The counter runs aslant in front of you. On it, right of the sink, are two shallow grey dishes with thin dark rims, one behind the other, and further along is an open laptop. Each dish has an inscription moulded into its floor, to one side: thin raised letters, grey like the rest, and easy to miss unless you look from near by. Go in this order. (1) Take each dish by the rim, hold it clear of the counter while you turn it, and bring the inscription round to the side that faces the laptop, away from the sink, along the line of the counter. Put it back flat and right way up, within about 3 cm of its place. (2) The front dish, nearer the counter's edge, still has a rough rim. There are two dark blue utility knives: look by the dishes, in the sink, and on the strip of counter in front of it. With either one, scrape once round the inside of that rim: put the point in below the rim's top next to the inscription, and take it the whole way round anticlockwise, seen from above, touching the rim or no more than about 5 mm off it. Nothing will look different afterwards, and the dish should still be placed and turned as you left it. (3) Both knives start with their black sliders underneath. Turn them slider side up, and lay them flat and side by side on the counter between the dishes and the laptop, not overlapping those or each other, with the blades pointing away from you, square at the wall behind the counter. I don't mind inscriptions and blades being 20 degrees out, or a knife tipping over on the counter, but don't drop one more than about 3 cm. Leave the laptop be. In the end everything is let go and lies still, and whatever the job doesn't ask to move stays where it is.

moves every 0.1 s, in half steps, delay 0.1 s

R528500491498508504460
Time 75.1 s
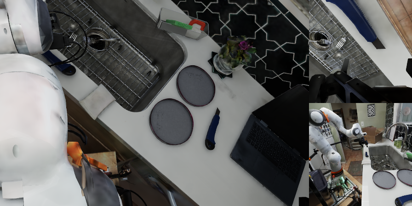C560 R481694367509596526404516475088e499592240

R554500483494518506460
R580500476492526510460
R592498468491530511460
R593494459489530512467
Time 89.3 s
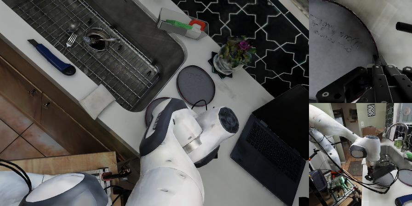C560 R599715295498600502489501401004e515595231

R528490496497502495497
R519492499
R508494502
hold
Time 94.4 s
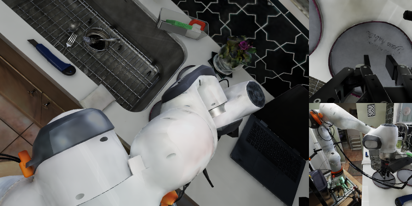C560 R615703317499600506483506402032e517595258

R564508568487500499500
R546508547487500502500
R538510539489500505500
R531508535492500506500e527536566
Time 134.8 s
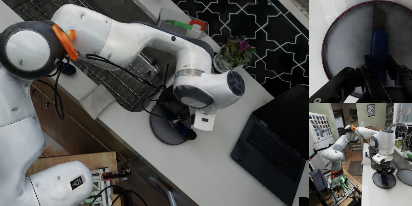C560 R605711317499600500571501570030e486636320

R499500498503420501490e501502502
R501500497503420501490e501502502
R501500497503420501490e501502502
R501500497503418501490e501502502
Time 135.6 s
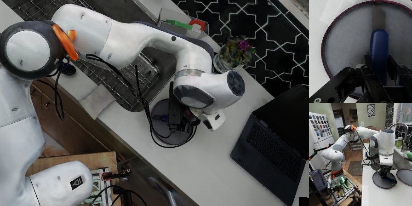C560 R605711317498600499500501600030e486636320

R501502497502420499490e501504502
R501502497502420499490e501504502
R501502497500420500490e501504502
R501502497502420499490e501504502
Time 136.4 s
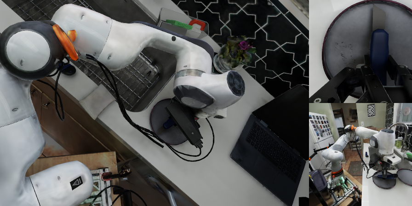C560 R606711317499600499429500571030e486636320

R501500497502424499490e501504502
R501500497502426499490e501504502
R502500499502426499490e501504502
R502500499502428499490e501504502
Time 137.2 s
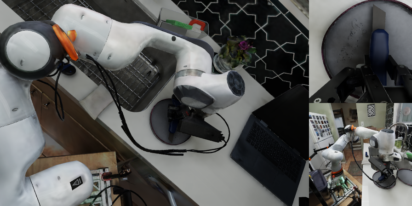C560 R606711317499600499400499508030e486636320

R502500499502436499490e501504502
R502500499502436499490e501504502
R502500499502438499490e501504502
R502500499502440499490e501504502
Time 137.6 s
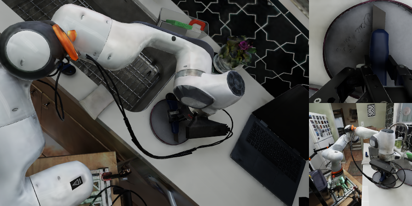C560 R606711317500600499403499477030e486636320

R502500499502442499490e501504502
R502500499502444499490e501504502
R502500499502448499490e501504502
R502500499502450499490e501504502
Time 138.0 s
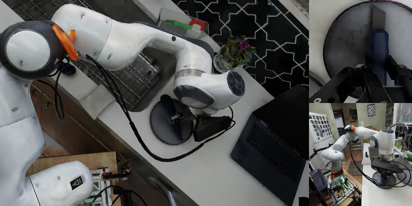C560 R606711317500600499412499452030e486636320

R502500499502452499490e501504502
R502500499502454499490e501504502
R502500499502456499490e501504502
R502500499502458499490e501504502
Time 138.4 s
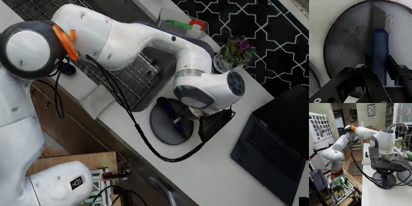C560 R606711317500600499425499434030e486636320

R502500499502460499490e501504502
R502500499502464499490e501504502
R502500499502466499490e501504502
R502500499502470499490e501504502
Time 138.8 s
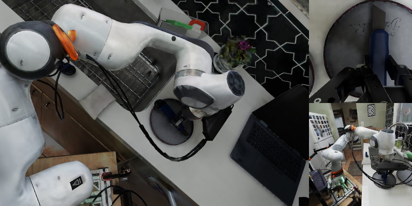C560 R606711317500600499437499422030e486636320

R502500499502472499490e501504502
R502500499502476499490e501504502
R502500499502478499490e501504502
R502500499502482499490e501504502
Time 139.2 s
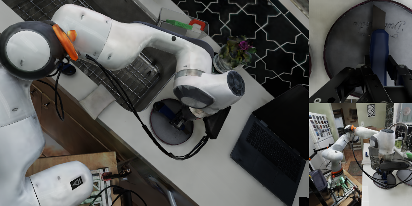C560 R606711317500600499446499416030e486636320

R502500499502486499490e501504502
R502500499500490500490e501504502
R501500497500492500490e501504502
R501500497500494500490
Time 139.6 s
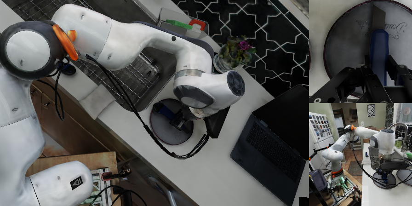C560 R606711317500600499450499414030e486636320

R501500497500494500490
R501500497
R501500497
R501500497
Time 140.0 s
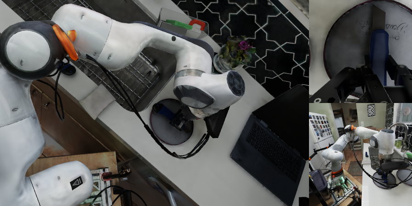C560 R606711317500600499452499412030e486636320

R501500497
R501500497
R504500514
R508500531
R504474535e504472485
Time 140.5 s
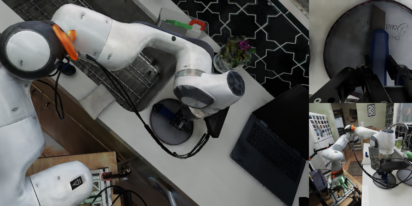C560 R606711317500600499453499412030e486635319

R499450534e499456474
R497438517500510500490
R495432503503518501490
R501446476504532499490
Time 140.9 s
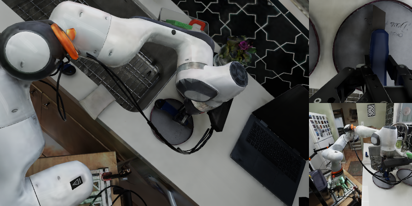C560 R607704319502600498452499412030e487633318

R505464453502544499490e504462478
R508480437500552500490e510474486
R513490429499556498490
R519492425498558497490
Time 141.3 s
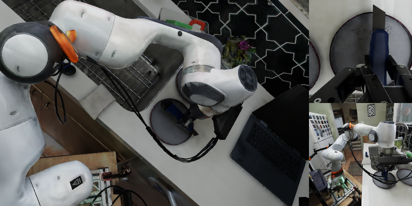C560 R609700311502600497434499425030e488630317

R523492422494558494490
R524492424494558494490
R525492426491556494490
R525494426490554492490
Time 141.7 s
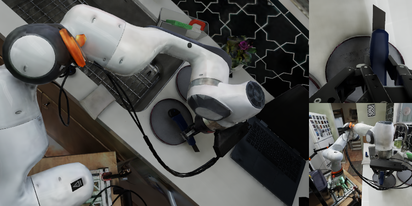C560 R612700300502600496416499445030e492630317

R525496426488554493490
R525502423487556494490
R526506420485558496490
R527512417483560497490
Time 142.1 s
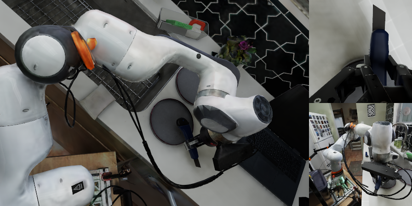C560 R616700289502600493405500468030e498632318

R527516417482560498490
R528520419483560499490
R530522420483562499490
R533522423483560499490
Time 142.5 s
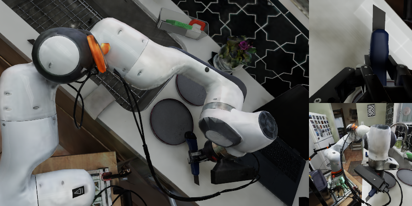C560 R620703276500599488400499496030e506635320

R532520428484558501490
R523514451487542502490
R517522464488536503490
R513526477489530502490
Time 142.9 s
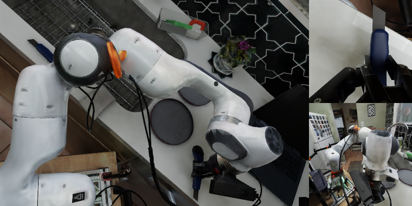C560 R624706266497599483402500518030e514638321

R508526487491524501490
R506528494491516501490
R507528500493512500490
R507528503494508499490
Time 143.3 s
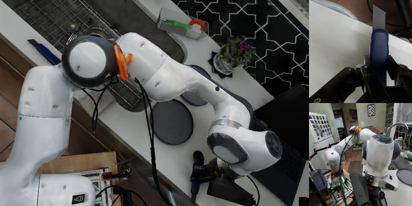C560 R624709264494598481403499525030e517640321

R509528503496508498490
R510524501498508497490
R512522499498508497490
R511522498498508497490
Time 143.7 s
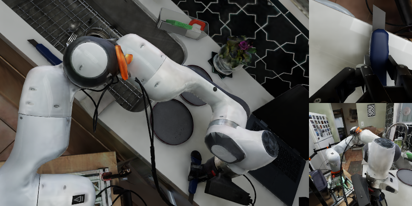C560 R624712265493598481403498526030e517642321

R511520498497506495490
R511520498497506495490
R511516498497506495490
R509514496497506495490
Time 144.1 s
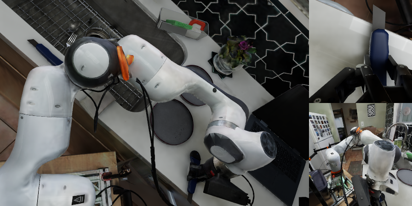C560 R624714265492598482403497526030e518642322

R510510493497506495490
R510508493497506495490
R510508493497506495490
R511508495497506495490
R508508494495506496490
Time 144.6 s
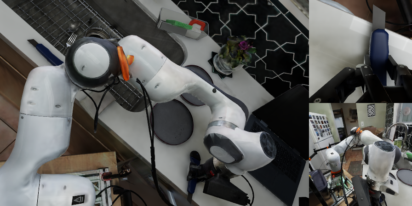C560 R624715265493598482404498527030e518643322

R505506497496504498490
R503504498
hold
hold
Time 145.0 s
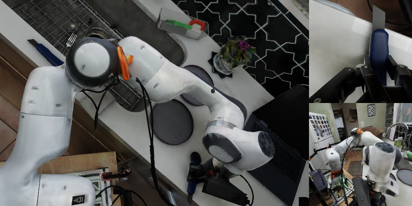C560 R625715264494598480404500528030e518645322

hold
hold
R500498500500500500518
R501498502500500500518
R499498503500500500518
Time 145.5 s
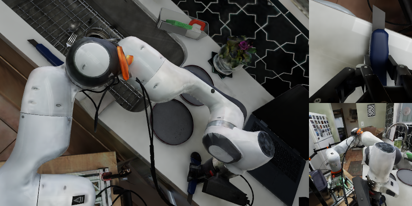C560 R625715264494598480404500529037e518645323

R499498503500500500510
R499498503
R498500501
R499500503
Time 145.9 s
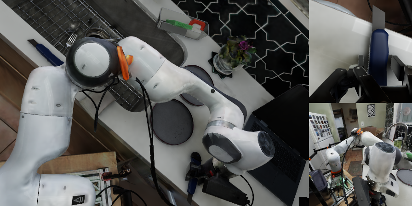C560 R625715264494598480404500529048e518645322

R498500501
R498500501
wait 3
R496494491
R493490483
R492486474
R492486474
R490492471
R487496470
R488500472
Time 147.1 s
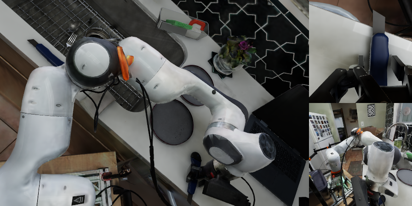C560 R625714262494598480405501530048e518645322

R487500470501498502500
R487502470
R488502472
R492500477
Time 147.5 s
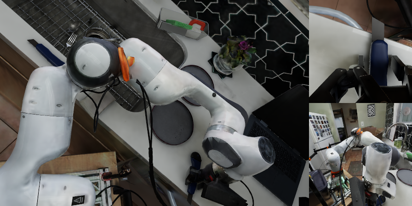C560 R624715259494598480405500531048e519645322

R493498483
R494498487
R494498487
R494498487
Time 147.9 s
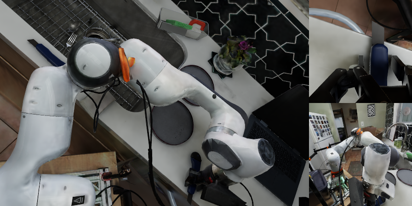C560 R624715259494598480405500531048e519645322

R495498489
R496498493
R498498497
hold
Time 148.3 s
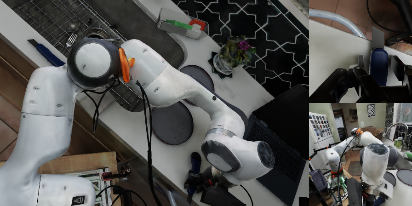C560 R623715257494598480404500529048e519644322

hold
hold
hold
hold
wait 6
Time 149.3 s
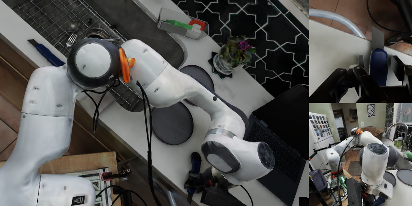C560 R623715257494598481404500529048e519644322

hold
hold
hold
R500500500498502501460
R500500500498502501460
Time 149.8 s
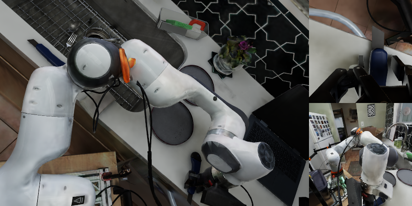C560 R623715257494598481404500529044e519644322

R500500500498502501460
R500500500498502501466
R501500502498502501472
R501500502498502501472
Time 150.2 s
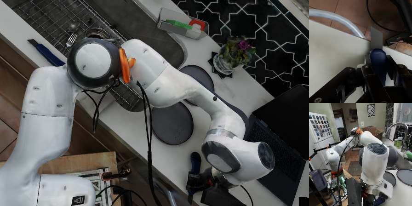C560 R623715257494598480404500529029e519644322

R501500502500502500472
hold
hold
hold
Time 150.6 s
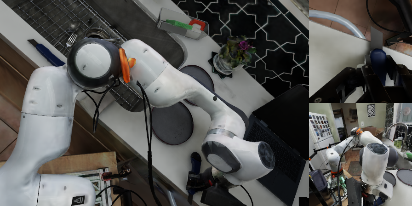C560 R623715257494598480405500530029e519644322

hold
R496474493491502504490
R489446483483506507490
R480428470475510509490
R470418462472512512490
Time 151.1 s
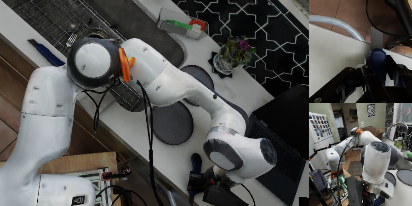C560 R622710255491596474405500532029e519644322

R461424449470516513490
R454432439467520515490
R450440432465522516490
R449444428462522516490
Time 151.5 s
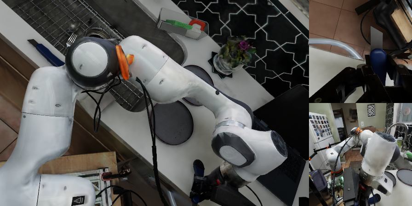C560 R617700247482591462408499539029e520644322

R447448425463522517490
R446450426462522518490
R443454425463524520490
R441456426463524520490
